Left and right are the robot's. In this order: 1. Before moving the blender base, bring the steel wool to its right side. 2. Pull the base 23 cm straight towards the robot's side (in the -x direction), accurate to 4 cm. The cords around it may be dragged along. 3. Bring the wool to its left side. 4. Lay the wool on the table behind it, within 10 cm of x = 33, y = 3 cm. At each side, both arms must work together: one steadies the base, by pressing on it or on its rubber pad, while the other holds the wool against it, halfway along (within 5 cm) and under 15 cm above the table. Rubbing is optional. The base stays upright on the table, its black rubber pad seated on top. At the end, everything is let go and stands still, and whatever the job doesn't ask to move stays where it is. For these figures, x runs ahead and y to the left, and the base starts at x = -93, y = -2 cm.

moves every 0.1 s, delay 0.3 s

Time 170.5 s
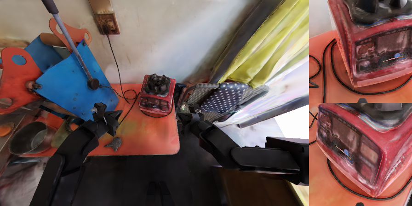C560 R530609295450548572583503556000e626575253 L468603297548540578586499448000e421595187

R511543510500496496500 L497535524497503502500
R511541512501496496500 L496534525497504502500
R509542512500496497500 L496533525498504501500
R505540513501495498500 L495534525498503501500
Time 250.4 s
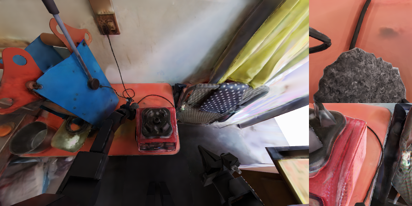C560 R545600259474544586596500529000e625584219 L469656329532566568590500457055e433607223

R506499499 L511502525499502500500
R502498502 L512505526499503501500
R500498502 L508504523
R500499502 L510502522499503500500
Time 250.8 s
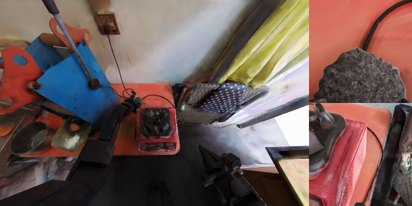C560 R545599259474544586596500529000e626583217 L474656339533566567590500456055e437608234

Re502497491 L510506519498504500500
Re502497490 L507505520499503501500
R502501498 L503503513
R500501498 L502505508499501501500
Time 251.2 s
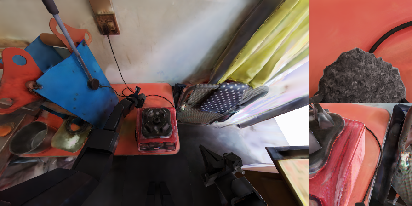C560 R545598260473544586595500530000e627582216 L480656348536566565588499452055e440606244

L501506507498501501500
L502503510499502501500
L502500510
L500502508
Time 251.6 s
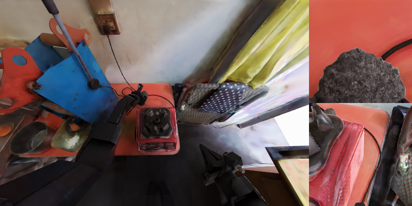C560 R546598260474544586596500529000e627582215 L484657353538566564586500449055e441604252

L500504506499501500500
L500503506
Re500499493 L498502507
Re500499493 L498502506500500501500
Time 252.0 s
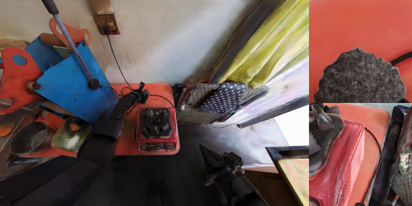C560 R546598259474544586596500529000e627582214 L486657357540566563585499447055e443603256

L497503503
L495503501
L495502501
L495502501
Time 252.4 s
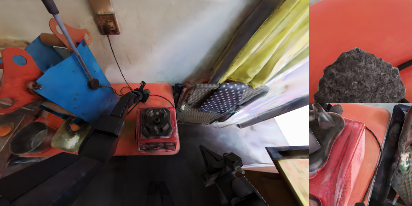C560 R546599259474544586596500530000e628581213 L488657359541566563584499446055e443602259

L495501501
L496500501
L496500501
L497500501
